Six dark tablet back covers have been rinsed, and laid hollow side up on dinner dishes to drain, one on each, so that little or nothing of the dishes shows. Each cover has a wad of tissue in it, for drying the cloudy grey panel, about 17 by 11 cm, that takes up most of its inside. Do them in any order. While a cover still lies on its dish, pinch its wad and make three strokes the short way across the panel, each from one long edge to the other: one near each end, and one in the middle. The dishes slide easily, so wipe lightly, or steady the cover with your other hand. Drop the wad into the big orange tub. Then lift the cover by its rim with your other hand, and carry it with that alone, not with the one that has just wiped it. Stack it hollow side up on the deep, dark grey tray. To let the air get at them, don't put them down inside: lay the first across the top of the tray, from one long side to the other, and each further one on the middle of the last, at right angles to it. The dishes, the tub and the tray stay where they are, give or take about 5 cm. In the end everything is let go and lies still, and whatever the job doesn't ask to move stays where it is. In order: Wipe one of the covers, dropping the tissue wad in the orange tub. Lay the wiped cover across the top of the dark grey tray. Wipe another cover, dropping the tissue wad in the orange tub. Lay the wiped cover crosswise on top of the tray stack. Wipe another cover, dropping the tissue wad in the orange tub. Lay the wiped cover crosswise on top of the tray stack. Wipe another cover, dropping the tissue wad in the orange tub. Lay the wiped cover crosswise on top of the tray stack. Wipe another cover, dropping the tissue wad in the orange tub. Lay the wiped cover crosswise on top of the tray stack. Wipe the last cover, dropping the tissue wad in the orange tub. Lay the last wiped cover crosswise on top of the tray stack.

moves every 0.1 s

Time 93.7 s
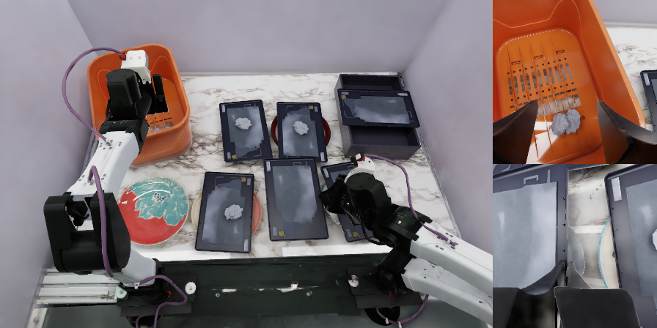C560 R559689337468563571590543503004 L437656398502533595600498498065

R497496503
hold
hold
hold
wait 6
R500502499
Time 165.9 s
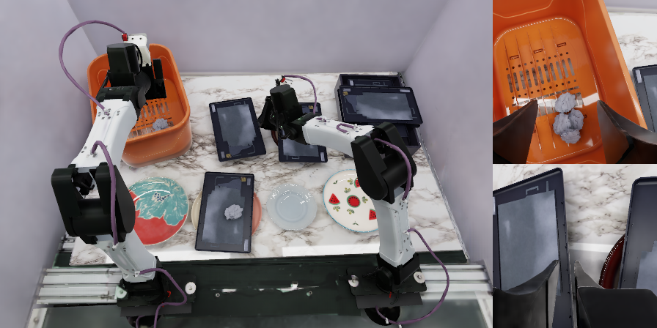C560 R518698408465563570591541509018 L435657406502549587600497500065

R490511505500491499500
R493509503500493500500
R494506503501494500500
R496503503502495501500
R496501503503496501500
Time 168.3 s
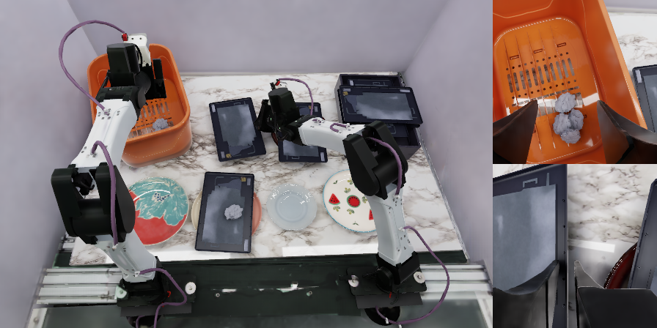C560 R516703409460562567590541516014 L435657406502549587600497500065

R500502499500500500482
R502503499499501499490
R502504498499500499492
R502504498499500499492
R502504498499500499492
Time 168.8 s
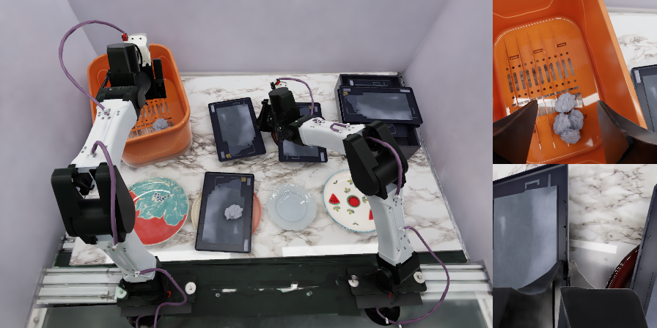C560 R515703409459561567589542516008 L435657406502549587600497500065

R502499498
R502494498
R502483498
R502471498
R502460497
R502449497
R501446499501501500494
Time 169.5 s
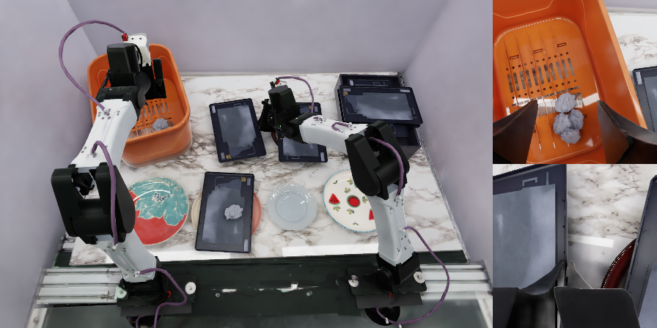C560 R517702408461566564591539515004 L435657406502549587600497500065

R498442502503501502500
R496443505505501504500
R494443507507501505500
R494444508508501506496
R493444509509501507496
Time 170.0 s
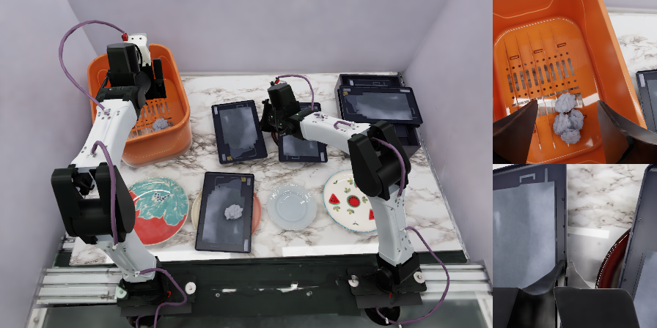C560 R518702406464570561592537513004 L435657406502549587600497500065

R492443510509501507496
R492443510509501507497
R491445511510501507497
R490448512510500508497
R491458512510500508497
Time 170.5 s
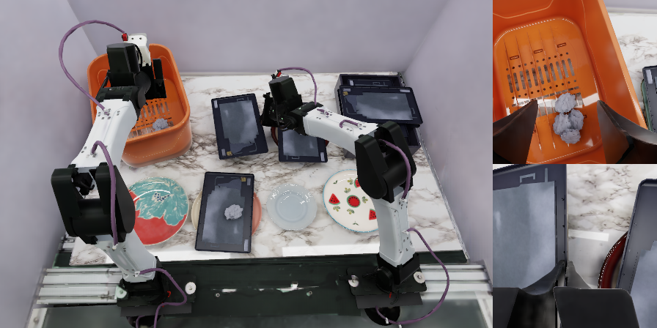C560 R518692407463568564592537513004 L435657406502549587600497500065

R493473509507500506497
R494491505503500504497
R496504502
R498508501
R498508502
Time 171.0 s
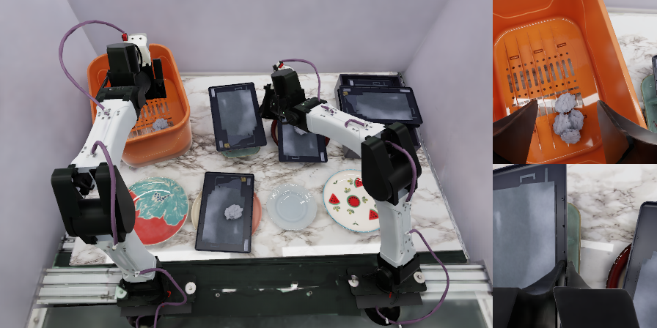C560 R517686409461563567590540515004 L435657406502549587600497500065

R498509501
R499509501
R499510500
R500511500
R500511499
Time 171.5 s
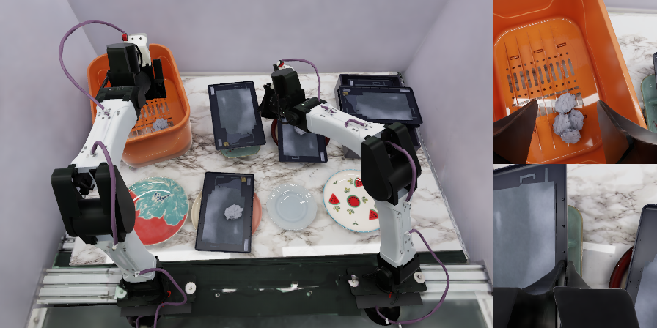C560 R516686409461562568590541515004 L435657406502549587600497500065

R500510499
R500507498
R500503498
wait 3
R501494499
R501488499
R509473499
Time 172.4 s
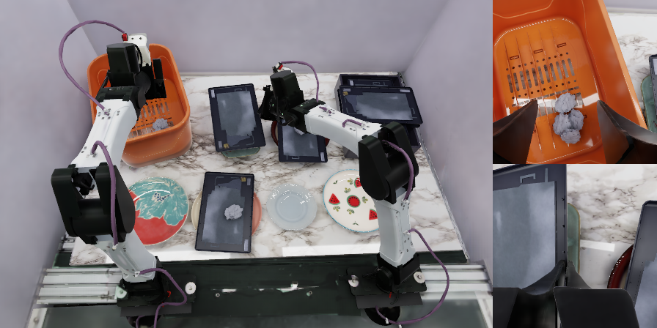C560 R516688409461563567590540514004 L435657406502549587600497500065

R516458500
R537441501500501500497
R557426502501502500497
R579416503502503500497
R589413503503503500497
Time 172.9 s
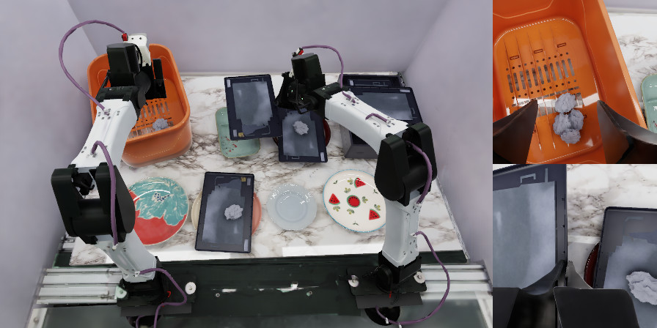C560 R533674412465566567591541508004 L435657406502549587600497500065

R592428501502502499497
R591450496500500498497
R588475491497498497497
R585491489495497496497
R584495489495496497497
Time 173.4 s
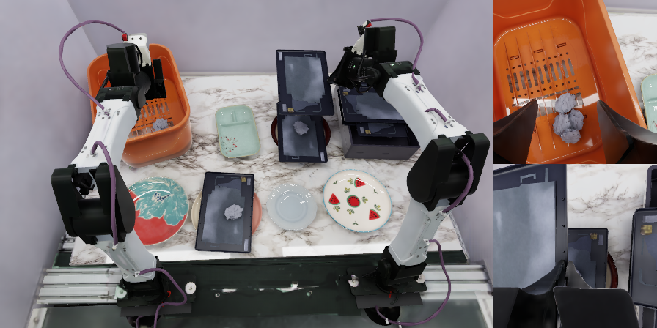C560 R572660416472565571591541499004 L435657406502549587600497500065

R582495489496496497497
R581492489497496498497
R579488491498495498497
R577490495498495499497
R576499497496494500497
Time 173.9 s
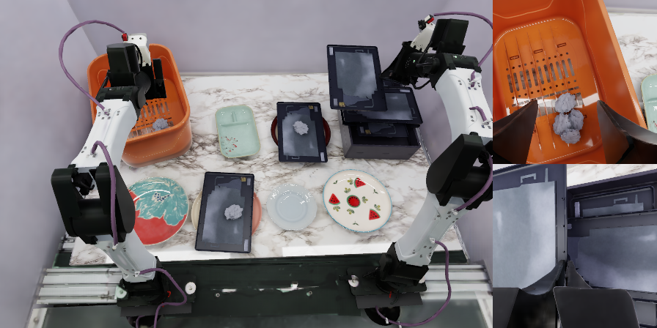C560 R609654417479564574592538492004 L435657406502549587600497500065

R568520496493494501497
R560536492490494501497
R539539489490493502497
R522532489492492503497
R504517491495491503497
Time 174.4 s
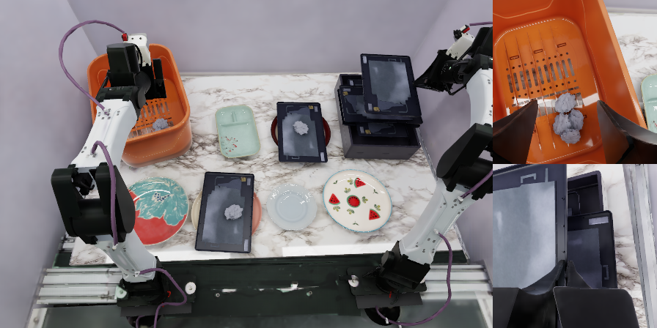C560 R635665417483569570592536486004 L435657406502549587600497500065

R492505492498491503497
R487499492499492503497
R487499492498493504497
R488500492498493503497
R488500492498493503497
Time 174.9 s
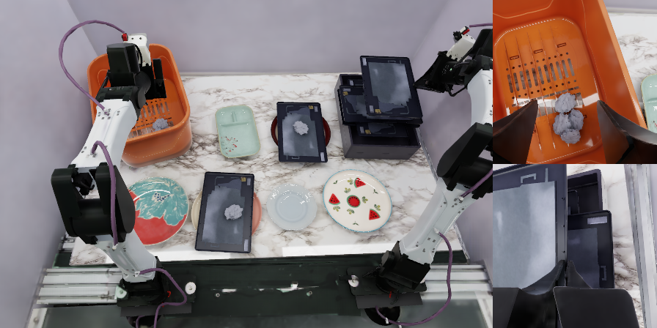C560 R635665417481569570592537489004 L435657406502549587600497500065

R489500492498494503497
R492500493498496503497
R495499495499498502497
R497498497
R499498499
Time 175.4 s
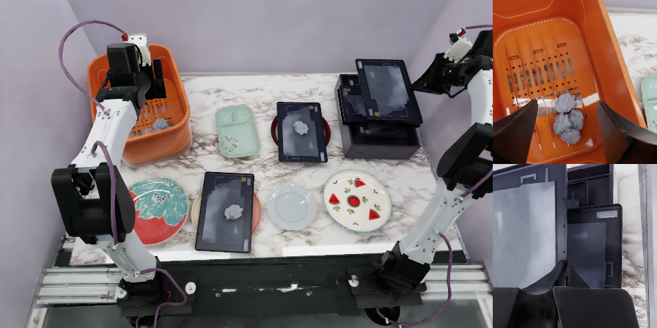C560 R633666416475570567592539493004 L435657406502549587600497500065

R500498500
R501498500
R501498500
R501498500
R500498500
R500498500
R500498500
R500498500
R501498500
R501502500
R502506500
R504517500
R505528500
R505536500500500501497
R506538502
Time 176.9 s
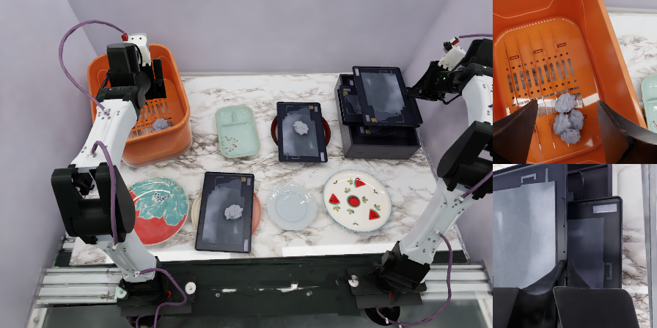C560 R632674415475571566591540492004 L435657406502549587600497500065

R507532504
R508529505504500500497
R507524504503500501497
R505520503
R504515503
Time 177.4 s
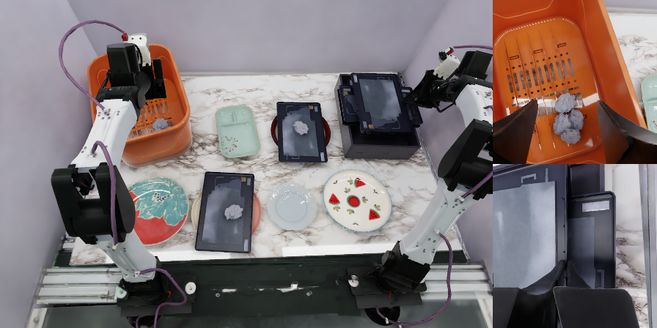C560 R634680416475569568592540493004 L435657406502549587600497500065

R503514502
R502516500
R502517499
R502517498498500502514
R502516498498500502508
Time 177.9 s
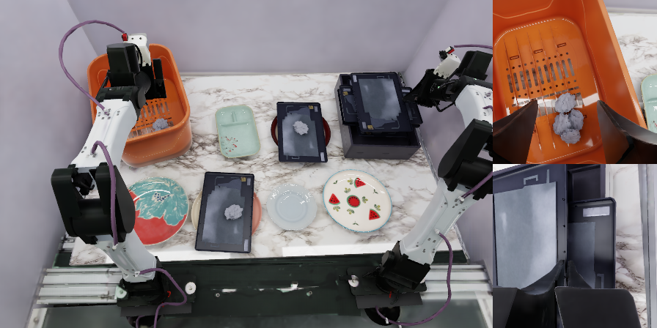C560 R633679417474567570591540495010 L435657406502549587600497500065

R502516498498500501507
R504520495496501500500
R504521494495502500500
R503518495495502500500
R503513497496502499500
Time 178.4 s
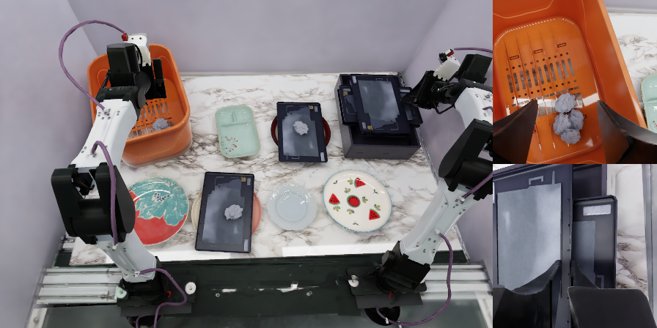C560 R634681416473567570591542495012 L435657406502549587600497500065

R503510499497501499500
R503509499497501499500
R502509499497501499500
R502508499
R501505499
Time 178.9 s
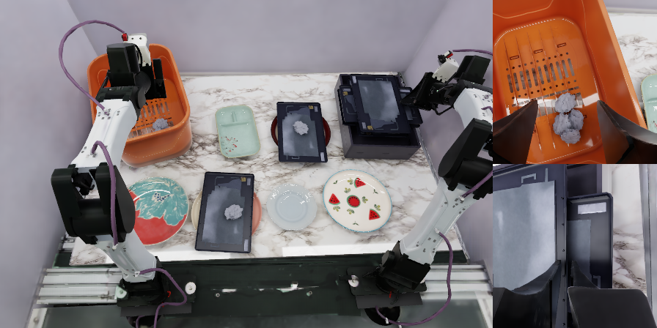C560 R634684416474568569591541493012 L435657406502549587600497500065

R500502499
hold
hold
hold
hold
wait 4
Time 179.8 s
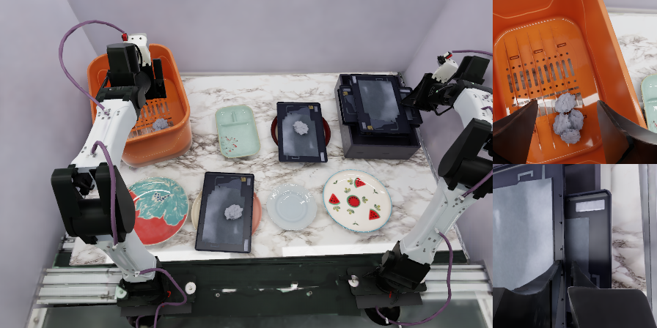C560 R634684416474569568591541493012 L435657406502549587600497500065

hold
hold
hold
R500493501 L505500494500503500500
R500488501 L510500488500507500500
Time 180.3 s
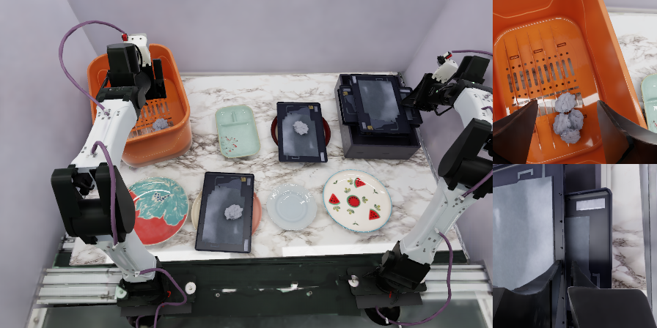C560 R634684415474569567591541493012 L436657406502550587600496499065

R500478501 L524501472499517500500
R500471502 L536498460498526500500
R500471502502500500507 L550495447498536501500
R499474500502500500507 L559495438498543502500
R492484494500500500505 L567503430496548502500
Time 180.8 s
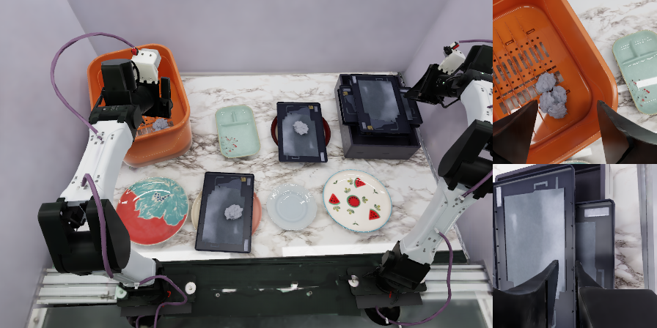C560 R634676416474569568591541493019 L448655388528550582595497470065

R485491488499500501500 L571511426494551503500
R467492476498499502500 L572526424492552503500
R451490464497499502500 L571538422491553504500
R431484455498498503500 L570554419491553504500
R423477453500498503500 L569561417492553504500
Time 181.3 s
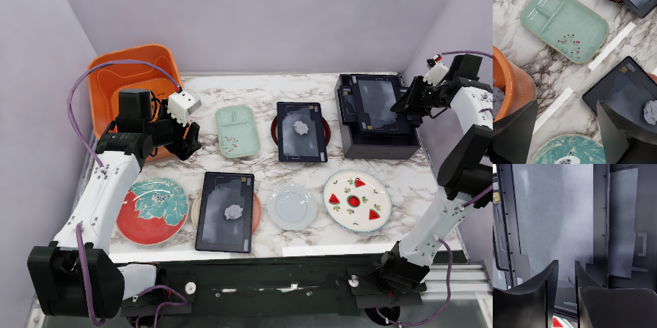C560 R619679403470575559590543492019 L472663360566555551562498422065

R421478451500499504500 L566564417494551503500
R423483451499500504500 L564562419495550503500
R424490450497501505500 L557555428497546502500
R423494449496502506500 L551549436498542501500
R423496448495502506500 L537535454499531500500
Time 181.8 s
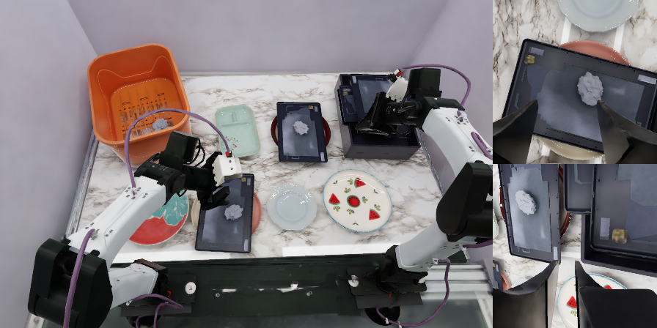C560 R590676384463578551589545495019 L492683333579561508514495401065

R424496448495503506500 L527527468499523499500
R425495448495503507500 L515516483499513499500
R426497447494504507500 L508510489498508498500
R426500446493505507500 L505507491497506498500
R426502446493505507500 L503507491496505499500
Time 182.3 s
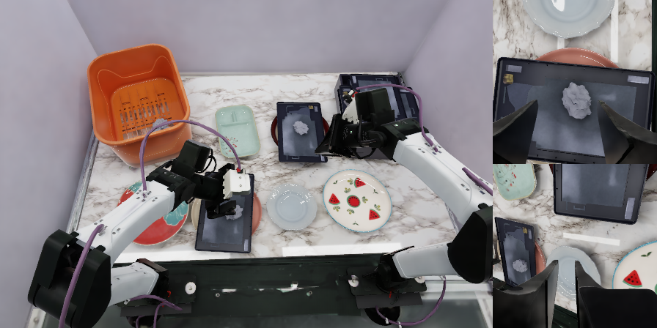C560 R554675361455580540587550499019 L497688327579561498498499400065

R427511446492506507500 L503507490495504499500
R428519448492507507500 L503507490494504499500
R429529451493507507500 L502507491494504500500
R429536455494508508500 L501506492495503500500
R436540465494508507500 L500503494497502500500
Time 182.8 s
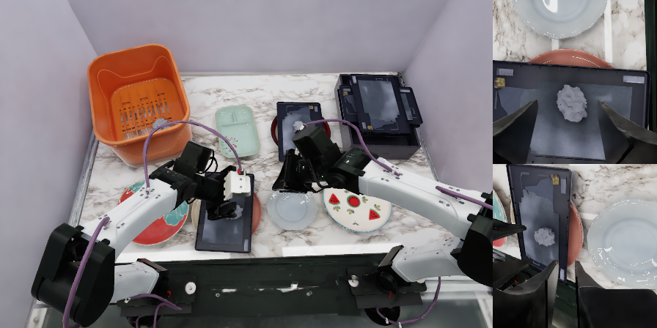C560 R524684336450582528585552499019 L498690326579561493495495400065

R443540472495509507500 L500500496
R460525487498509507500 L500500498
R473513496501509508500
R486503503502508507500
R493501505502507506500
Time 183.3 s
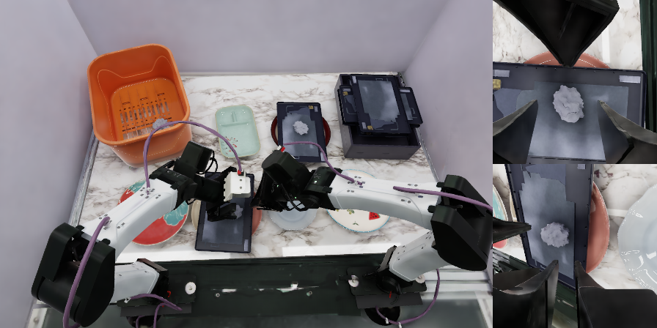C560 R511693330448581527583555494019 L498690325579560492494494400065

R497503503501505504500
R499504501501504502500
R500505501500504502500
R500505501500504502500
R500504500500503501500
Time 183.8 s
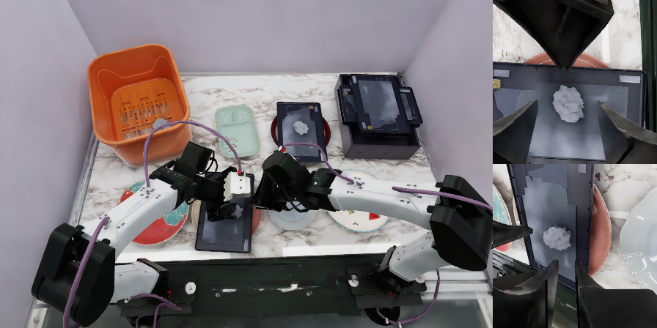C560 R511693331448581528582556492019 L498690325579560492494494400065

R499502500
R498499501
hold
hold
hold
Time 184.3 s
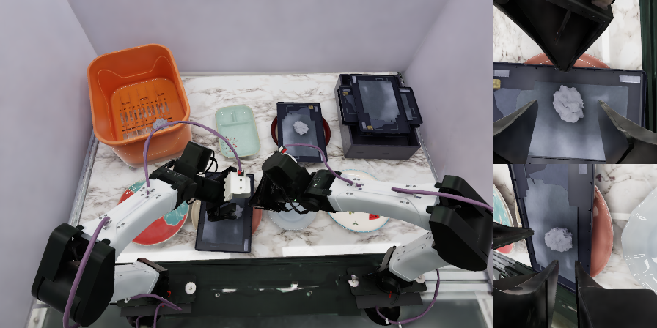C560 R511693331447580530581557490019 L498690325579560492494494400065

hold
R501505500 L500503500
R501508500 L500506500
R501517500 L500514501
R500523500 L500519502
R499527501 L501524504
R498527502 L502527505
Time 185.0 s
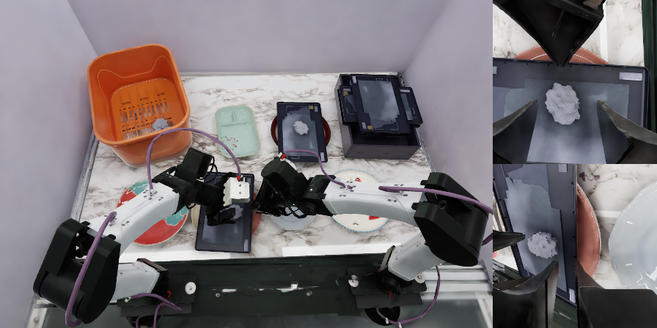C560 R512702330450582528583555490019 L497696323579561490494492400065

R496521503 L502523507
R495516504502500503500 L503518508
R495508504502500503500 L503511508503499499500
R495505504502500503500 L503507508503499499500
R496501503 L502505506
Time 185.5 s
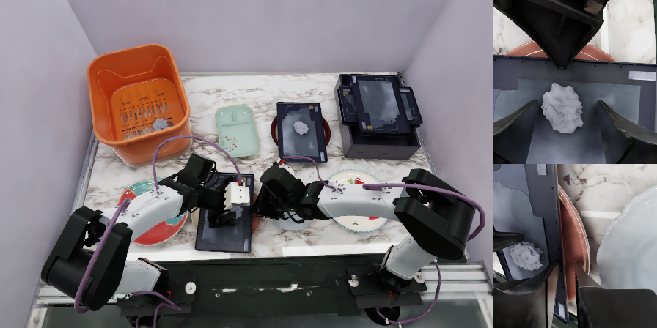C560 R511708330449581529582556490019 L498702324579560491494494400065

R498501502 L501504505
L501504504
L500504503
L500504503
L500504502
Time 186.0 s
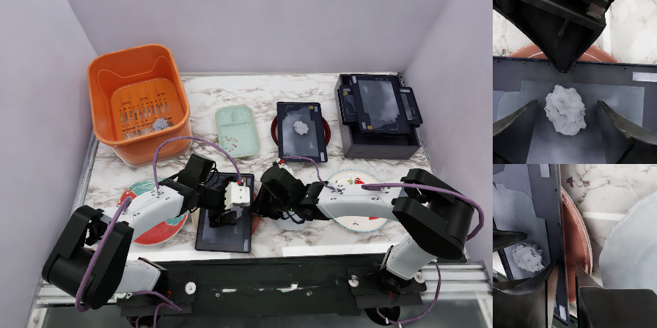C560 R511708331448580530582557490019 L498703324580560492494495400065

L500503502
L500502501
hold
hold
hold
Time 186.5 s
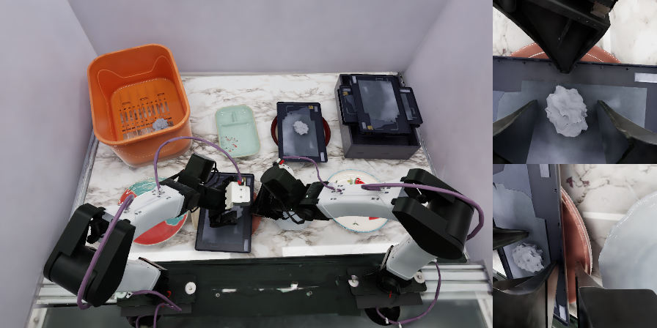C560 R511708331448580530582557490019 L498703325580560492494495400065

hold
hold
R500500501500500500481 L499500500500500500462
R500500500500500500481 L499500500500500500462
R501501500500500499489 L500500500500500500473
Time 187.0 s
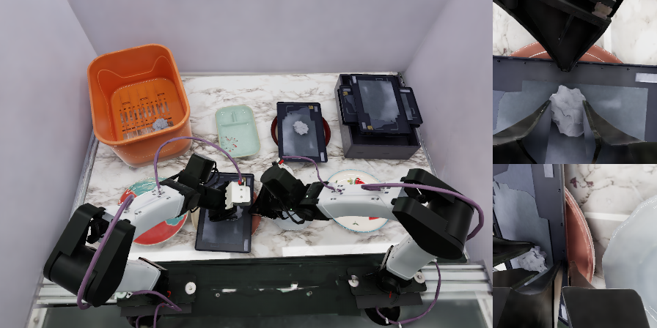C560 R510708331447579530581558491009 L498703325579560493494495400033

R502502499500500499492 L499500499500500500495
R502502500500500499492 L499500499500500500495
R502502500500500499492 L499500499500500500495
R502501500 L499494499500500500505
R502499499 L500489499
R502499499 L501474493500500497500
R502499499 L503460487500500494500
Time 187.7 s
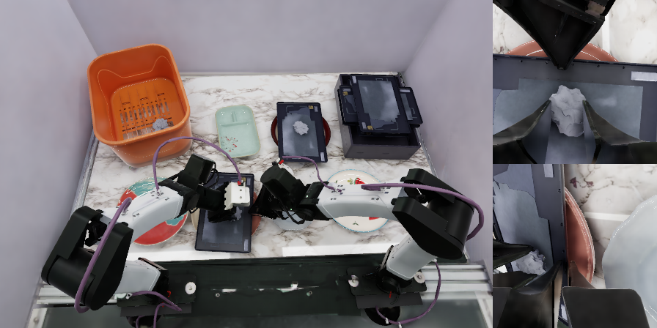C560 R510708331447579530581558491009 L498701323579560492495494400033

R502499500 L508458477501500488500
R502499500 L513464466501501482500
R502499499 L514490459498502481500
R502499499 L514510460496502481500
R502499499 L513512478498501485500
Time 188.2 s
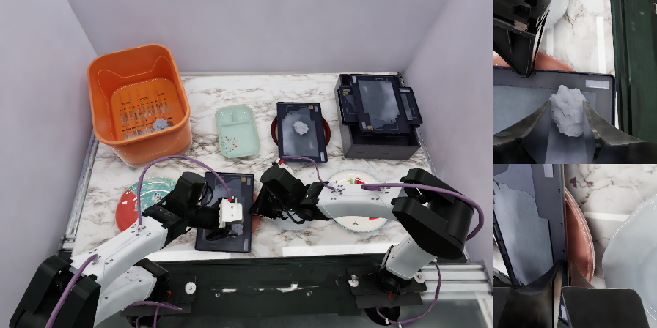C560 R510708331447579530581558491009 L499699309587548492495493400033

R502500500 L513503494501501488500
R502500499 L513489506505501489500
L512485508506502491500
L508488504504502494500
L506491502502502495500
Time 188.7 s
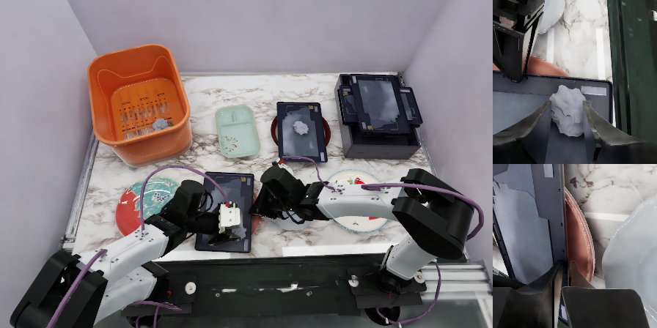C560 R510708331447579530581558491009 L500700309590543494496495400033

R502500500 L505492501502502496500
L505493500502502496500
L504494500501502497500
L503496499
L501498499
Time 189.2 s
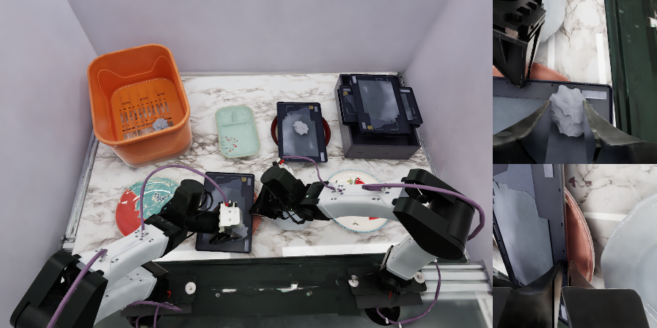C560 R510708331447579530581558491009 L502698310592540493494496400033

hold
hold
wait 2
L502501503502500500500
L503501505504500499500
L504507505504500498500
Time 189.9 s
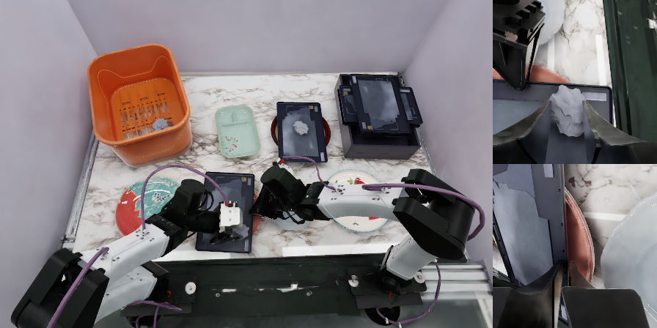C560 R511708331447579530581558491009 L502698310592539493493497400033

L503512505503499499500
L501518500501500500500
L499518497500501501500
L493514493499502501500
L485516488497503504500
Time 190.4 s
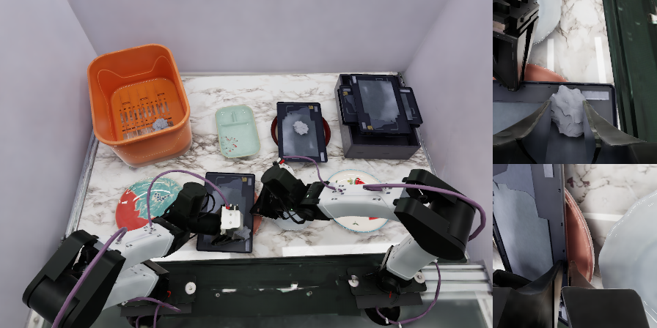C560 R511708331448580530582557491009 L503702309592537491491498400033

R498500500 L470516484496504505500
L458518479494505505500
R498500499 L449515481495503505500
R498500499 L447513481495502505500
L451512486494500506500
